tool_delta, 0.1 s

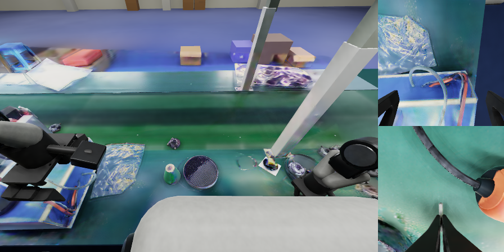R 361 515 170, 0 100 0, -94 0 -35, 2. L -266 312 144, 1 100 -1, -2 -1 -100, 89. Base. Camera 528, -1 72 69, 100 1 0

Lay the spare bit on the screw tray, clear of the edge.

R504501488500502500498 L500500500
